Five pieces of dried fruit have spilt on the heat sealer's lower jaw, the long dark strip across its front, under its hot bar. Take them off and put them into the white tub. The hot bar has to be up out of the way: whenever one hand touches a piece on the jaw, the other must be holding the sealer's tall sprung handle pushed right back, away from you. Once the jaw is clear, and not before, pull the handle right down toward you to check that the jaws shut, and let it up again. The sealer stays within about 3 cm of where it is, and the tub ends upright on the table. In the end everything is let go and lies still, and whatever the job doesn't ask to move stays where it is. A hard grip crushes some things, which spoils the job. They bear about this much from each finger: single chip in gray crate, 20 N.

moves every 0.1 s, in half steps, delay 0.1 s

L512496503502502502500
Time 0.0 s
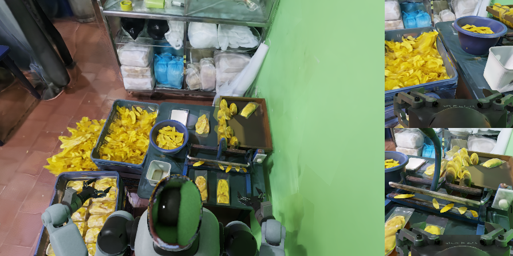C557 R579792340487557581599499517103e563746192 L382797351536560571590499456104e404768223

L527492506504506502500
L559484512508512505500e498482478
L579478516513518507500e498478474
L604474516515524509494
L614468523519524511494
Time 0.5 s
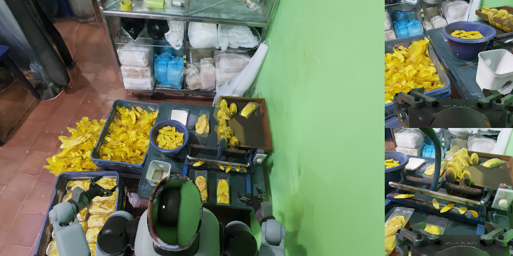C557 R579792340487557581599499517103e563746192 L394793354540557572585506448104e405766220

L620466523519524511493
L620464523521526510500e500498498
L618462523521526510495e490498503
L618466521517526511500
L620462523519526511495
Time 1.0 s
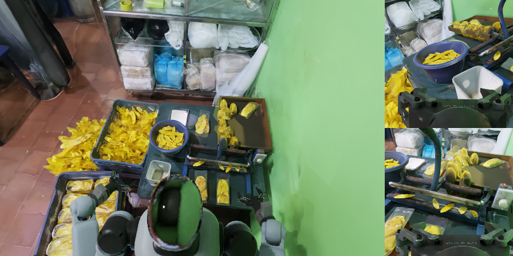C557 R579792340487557581599499517103e563746192 L423785360551549571571523433095e406767220

L620462523521528510500
L618462523521528510495
L618462523519526511500
L620462521519526511494
L618462521521526510500
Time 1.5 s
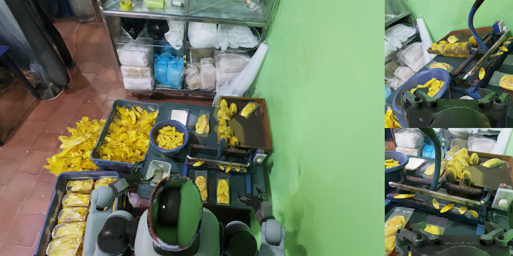C557 R579792340487557581599499517103e563746192 L453777366562543566551541425089e401772230

L616464521521526510495
L616464521519526511500
L618464521519526511495
L616464521519526511500
L614468521519526511494
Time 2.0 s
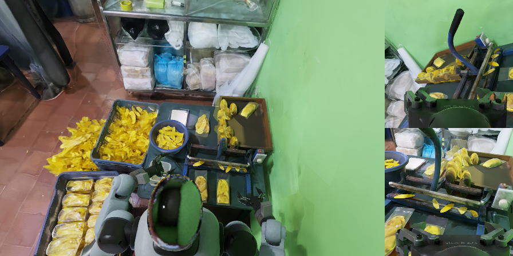C557 R579792340487557581599499517103e563746192 L482768372572539558529558424083e396779254

L614468523519526511500
L612470524519524511495
L612468524519524511500
L616468521517526511495
L614468525517524511500
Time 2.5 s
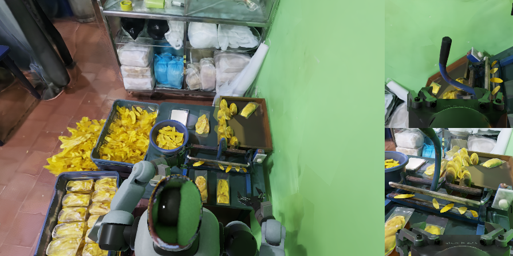C557 R579792340487557581599499517103e563746192 L508761377579537549509572431077e400783282

L604472522517522509495
L594476519515520507500
L565486515510514505500
L543492511506510506500
L520498504
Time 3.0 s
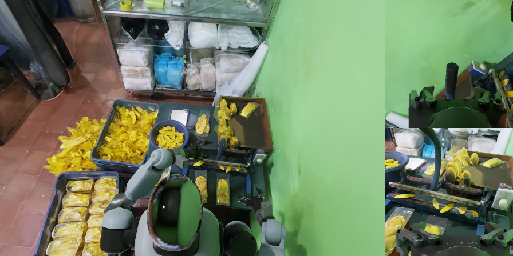C557 R579792340487557581599499517103e563746192 L533754382584538538491581442072e413781308

L508496501
hold
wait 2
Le479488512
Le456472523
L494506502e442462528
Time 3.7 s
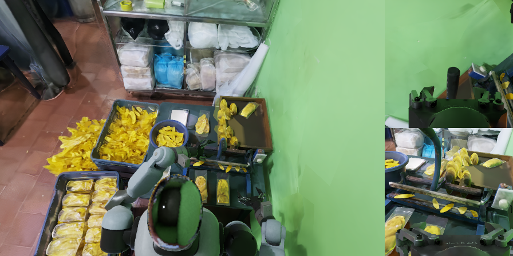C557 R579792340487557581599499517103e563746192 L536753382585538537489581442072e412779312

L496504502e442458530
L498504502e440450535
L496502502e437444537
L494504502e437438537
L494504504e437432539
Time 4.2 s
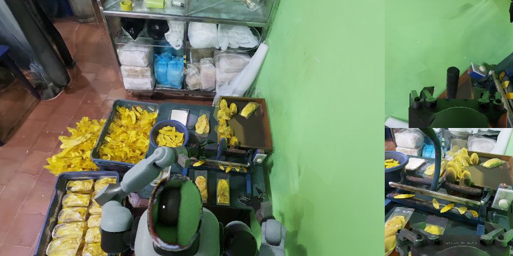C557 R579792340487557581599499517103e563746192 L536753382585538537489581443072e401770319

L494504504e439428539
L494506504e443424538
L492506505e447422536
L492506505e449418536
L492504507e453414536
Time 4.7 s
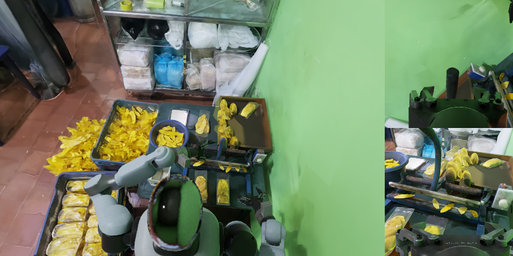C557 R579792340487557581599499517103e563746192 L536753381585538537488581443072e391757326

L492504507e458412533
L491504509e462410531
L491504509e466408531
L491504509e470406530
L490504507e474404528
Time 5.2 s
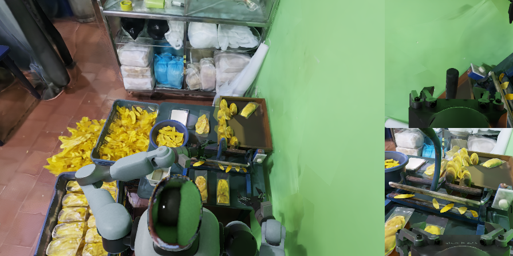C557 R579792340487557581599499517103e563746192 L536753381585538536488581443072e385741333

L490504507e480402526
L491502509e484400525
L491502509e490400523
L491502509e494398523
L491502509e498398520
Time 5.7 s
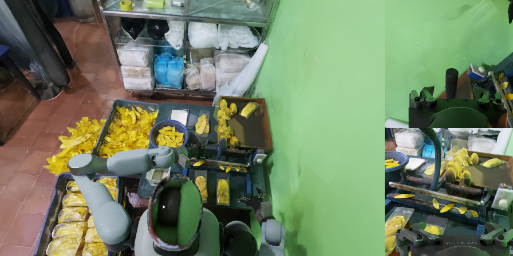C557 R579792340487557581599499517103e563746192 L536753381585538536488581443072e382725338

L491502509e503398518
L491502509e507398516
L492502507e513398515
L496500504e521398516
L495500508e525398512
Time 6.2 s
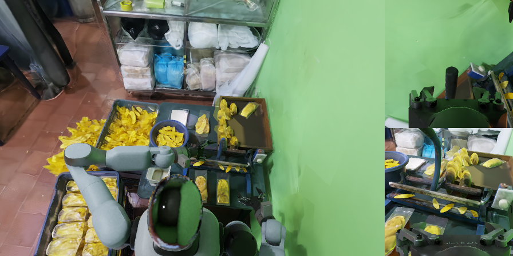C557 R579792340487557581599499517103e563746192 L536754382585538537488581443072e383707342

L491502509e529398510
L489502511e533400508
L491502511e537402505
L491500511e540404503
L491500513
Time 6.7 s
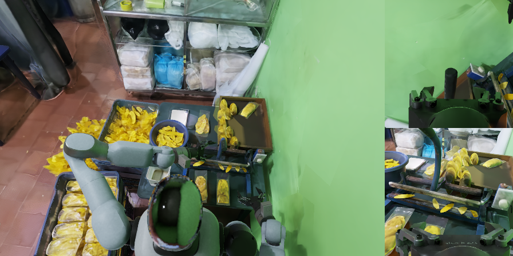C557 R579792340487557581599499517103e563746192 L536754381585538536488581442072e389689344

L491500513
L493500509
L494498506
L498498504
hold
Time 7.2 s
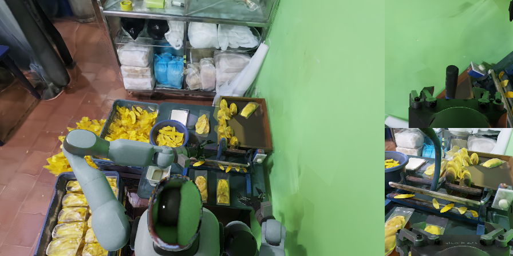C557 R579792340487557581599499517103e563746192 L535754382585538537489581442072e392682344

hold
hold
hold
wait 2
L508506505
L519510511
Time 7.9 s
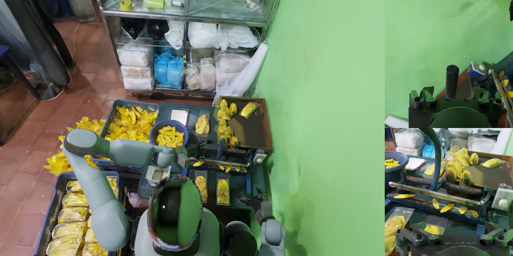C557 R579792340487557581599499517103e564746192 L535754383584538537489581443072e393681345

R491498509 L540520521500498498495
R481498515502498502500e532488504 L559526532500498498495
R455494536504492504500e547498514 L565532535500500500480
R435496547502490506500 L565528539500498500482
R417488564507488508494 L548520530500498498479
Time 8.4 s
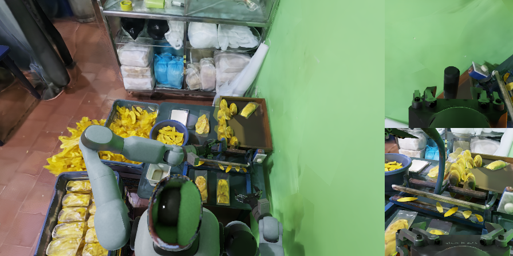C557 R574792345484556581598500519103e569747195 L548760388585538537489581442058e405685352

R409484573509488509494e555544558 L532512520500500498488
R405486575507488510492e561544568 L513504513500500500460
R403488574507486508495 L506500504500500500460
R405488573509486507494 L502498500500500500467
R409488573507488508500 L502500500500500500472
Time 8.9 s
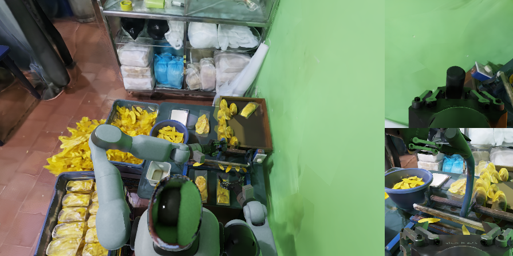C557 R551789363472549582596506529095e581760211 L553762392585538538490581442029e411688355

R409496573507488510494e539546597 L503496512496500500472
R407498575509486509500e540538599 L504492524490500501472
R420522560498494506494 L507488542484500503490
R432532553490502503500 L508486554478500504490
R447532536476514498494e557506622 L509486568474500504490
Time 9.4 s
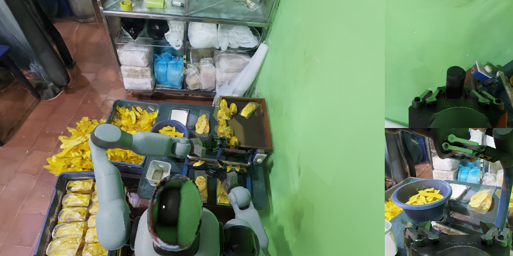C557 R530790380463546581593511536087e586772235 L554761397584542534489575435029e412687355

R462528527463526495500e619462673 L510486575472500502490
R471538514455530487494e608452708 L510490581472498502490
R469550510449534484500e545476719 L510494585472498504490
R475560508442536482494e480502710 L508498582476498504490
R477562510442536480500e426524692 L506500576478498502490
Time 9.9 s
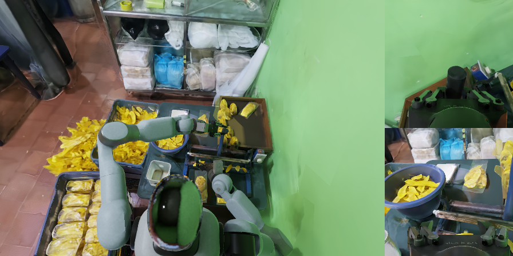C557 R521798386480567572598517512080e596770269 L557759415583553521485555418029e420688357

R473560510442536482494e454470712 L505502560484498501490
R471556512447534486500e517358751 L504504550488496501490
R490542521461528485495 L500502532494496500490e512524505
R516536527469528482500e498338663 L499500518e498520502
R510522523481518487500e479402596 L499498508
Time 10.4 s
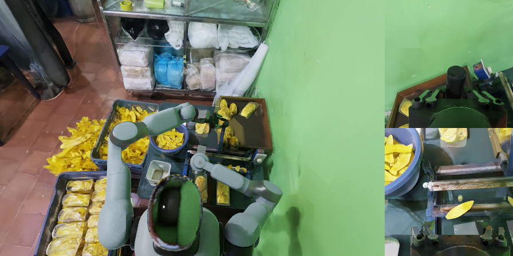C557 R514812386502593537597506478073e593752316 L558760424582556515485545412029e428692359

R505512520489510493500 L496498504
R502508506494506496500 L496498504
R500504502e497488510 L496498504
L496498504
L496498504
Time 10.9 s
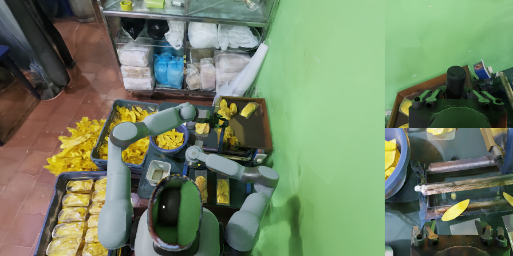C557 R515815388509595529596499471072e589741328 L558760425582556515485545412029e428693359

L496498504
L496498504
L496498504
L496498504
L496498504
L496498504
L496498504
L496498504
L496498504
R502508504 L496498504
R504516506 L496498504
R509536511e503480510 L496498504
R509552515e499478512 L496498504
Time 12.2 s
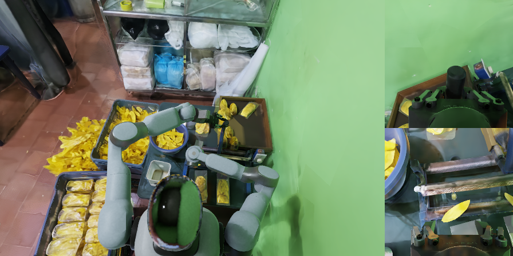C557 R514817389509595529596500471072e589740328 L558760425582556515485545412029e428693359

R518554521 L496498504
R516556521 L496498504
R511544513 L496498504
R511530507e495488510 L496498504
R505524508e493482515 L496498504
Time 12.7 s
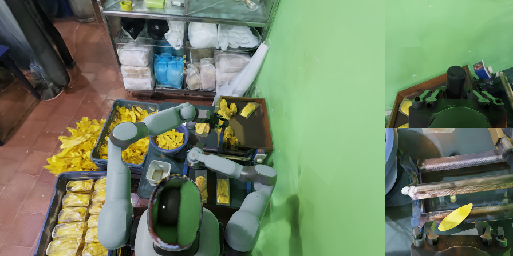C557 R517829393509595529596500471072e588739330 L558760425582556515485545412029e428693359

R507524512 L496498504
R505522508 L496498504
R504516504 L496498504
R502508500498500498495 L496498504
R502502500498498498495e497482510 L496498504
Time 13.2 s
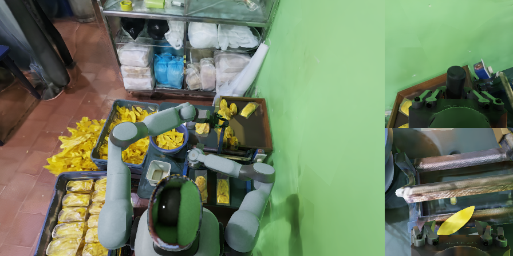C557 R517834395510595529596499471071e587738331 L558760425582556515485545412029e428693359

R502500500500500500490e499476512 L496498504
R504500500500500500490 L496498504
R502500496500498500490 L496498504
R500500496500500500490 L496498504
R500502496500500500490 L496498504
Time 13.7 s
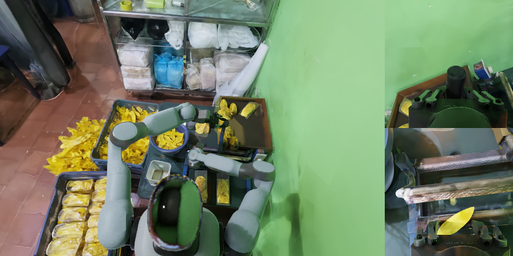C557 R518833395510595529596499471059e587735333 L558760425582556515485545412029e428693359

R500502498498500500490e497478512 L496498504
R498502498498500500490e497478512 L496498504
R500502498500500500490 L496498504
R500502498500500500490 L496498504
R502502496500500500490 L496498504
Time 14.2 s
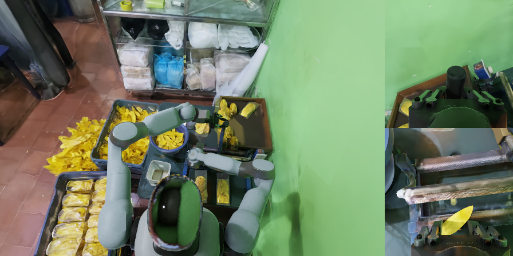C557 R517833395510595529596499471045e586733334 L558760425582556515485545412029e428693359

R502502498500500500490 L498498504
R500502498498500500490 L498498504
R500502498498500500490 L498498504
R500502498500500500490 L498500504
R500502498500500500490 L498500504
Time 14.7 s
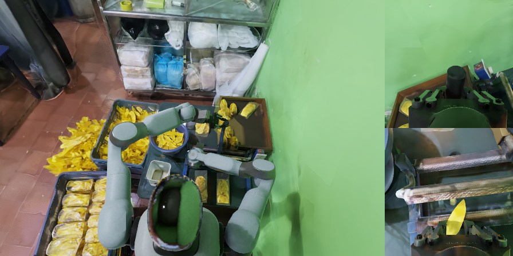C557 R518833395510595529596499471029e586733334 L558760425582556515485545412029e427693359

R500502498500500500490 L498498504
R500502498498500500490
R500502496498500500495
R500502498500500500495
R500492494500500500495
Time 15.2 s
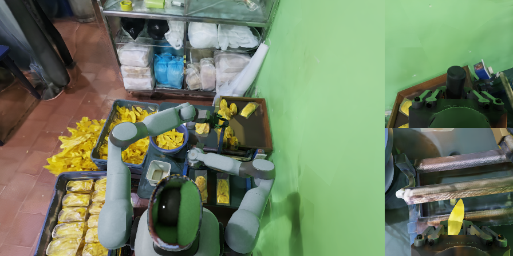C557 R518833395510595529596499471026e586733334 L558760425582556515485545412029e427693359

R499480492500500500505
R495450482
R492424477
R489444487
R494476500e502476506
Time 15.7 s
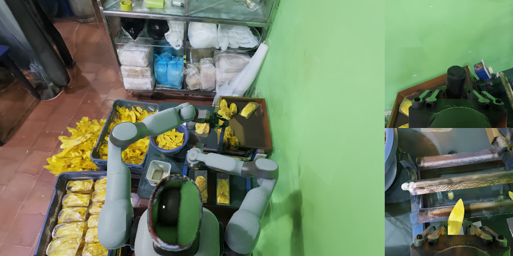C557 R517826390510595528596498471026e589730334 L558760425582556515485545412029e427693359

R500492504e498482506
R502492506
R500494504
R500494504
R500496504
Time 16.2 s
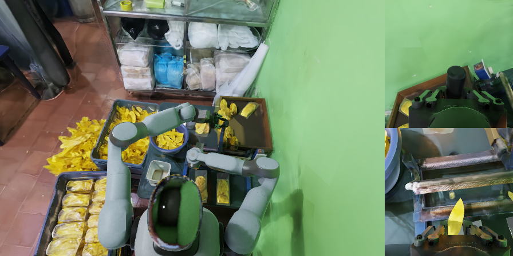C557 R516824390510595529596499471026e589728334 L558760425582556515485545412029e427694359

hold
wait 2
R488492499498498502500
R476484496
R447464494496496506500
R425452488495496510500e474476524
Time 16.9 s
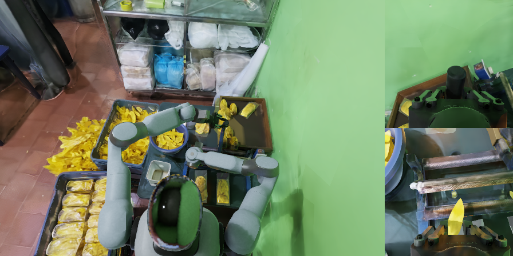C557 R515822389509596528596499472025e588727335 L558760425582556515485545412029e427694359

R402442483495494514500e464478529
R390442478495494514500
R379454467493494517500
R377466463491492519500
R380484457491494517500
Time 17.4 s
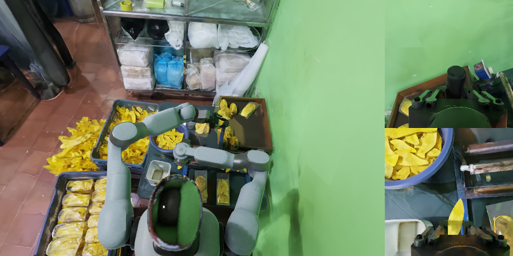C557 R487809382494598521597511477025e577725342 L558760425582556515485545412029e427694359

R380494455491494517500
R390498454491494515500e440544507
R407496465493496513500e448544502
R434498475495498510500
R459498487496500506500
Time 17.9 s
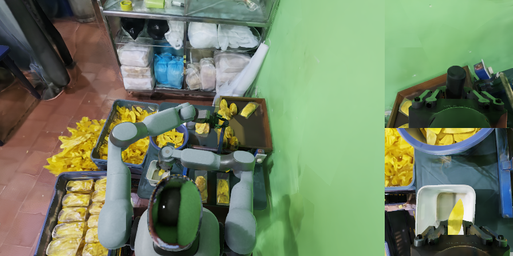C557 R460808371481597514596521481025e563732345 L558760425582556515485545412029e427694359

R484500497
R492498499
hold
hold
R496510502
R494520504
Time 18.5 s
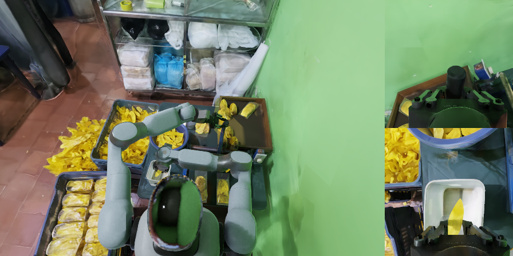C557 R456808370479597513595523480025e560734345 L558760425582556515485545412029e427694359

R491548509
R487570511
R487590511
R485598515500498498500
R487594513e470556476
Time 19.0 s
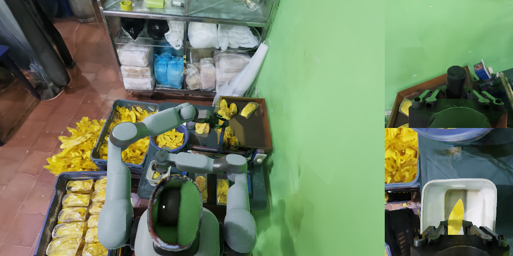C557 R452822372478597513595524481025e556739343 L558760425582556515485545412029e427694359

R489582513e472556476
R486566507
R491556509
R496540506
R500528504
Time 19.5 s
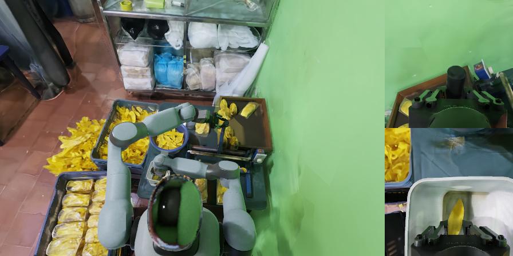C557 R448840375479597512595523481025e549749340 L558760425582556515485545412029e427694359

R498510504500500500514
R500504500500500500511
R500502500500500500508
hold
hold
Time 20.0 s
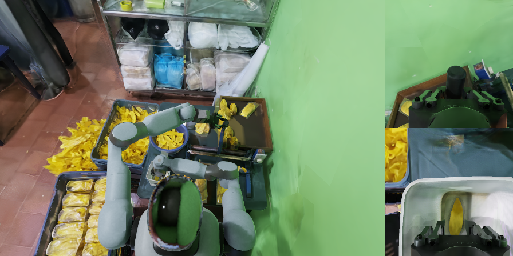C557 R448842375479597512595523481035e549749339 L558760425582556515485545412029e427694359

hold
R504488498
R506474496
R512440493
R517416491
R519392491
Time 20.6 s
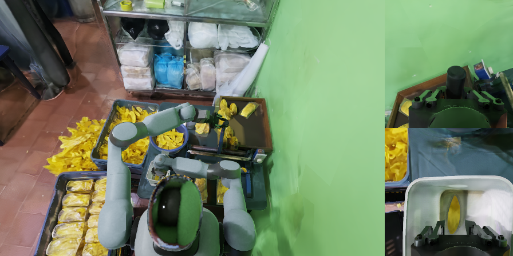C557 R451835374480597512595522480035e552747340 L558760425582556515485545412029e427694359

R521382486
R525384488
R533394487
R568434495506496498500
R595466505510492493500
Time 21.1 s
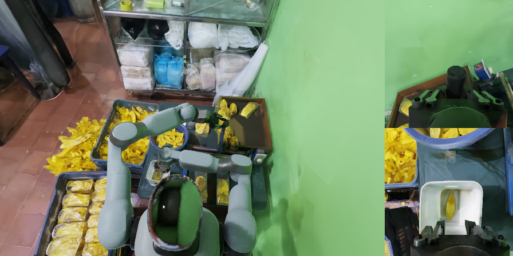C557 R459809371479597513595523481035e563737342 L558760425582556515485545412029e427694359

R623496507507490489500
R631504508509488489500
R641512509509490489500
R637512506507490489500
R639510508507490487500
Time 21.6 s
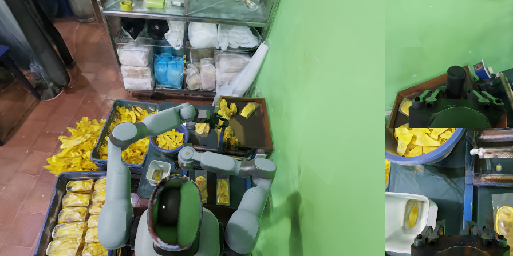C557 R491809374486597518598515491035e587731333 L558760425582556515485545412029e427694359

R637510510509490489500
R637510512509490489500
R639512510507492487500
R636512518507492489500
R638514522507492489500
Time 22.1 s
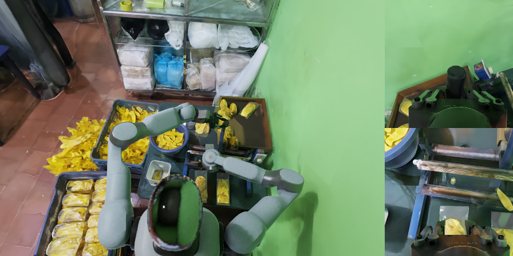C557 R527812377494597525600506501035e609724316 L558760425582556515485545412029e427694359

R626516525507492489500
R612516528505494492500
R578512518504496494500
R555508512
R520504502e504480498
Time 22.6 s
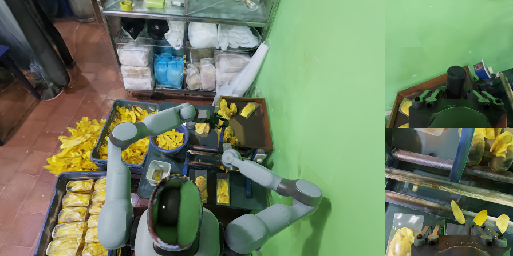C557 R552814384499595530600499507035e619719303 L558760425582556515485545412029e427694359

R512502501e502482504
R504498502
hold
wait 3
R500508504
R500516504
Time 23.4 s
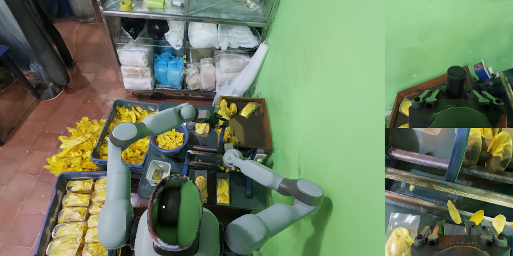C557 R555815384499595530600498507035e619717303 L558760425582556515485545412029e427694359

R501534508
R501550510500500498500e488502523
R503558510e486502527
R505554512
R505538510
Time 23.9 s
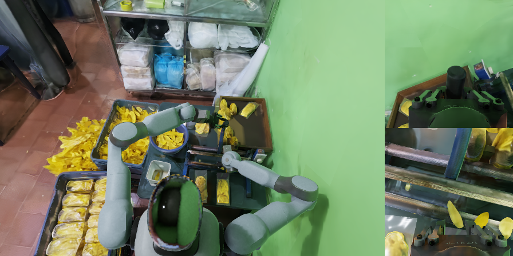C557 R555825387500595531600498507035e617718307 L558760425582556515485545412029e427694359

R502528504
R500524506
R501528508e490494521
R500526506e490490521
R502516506
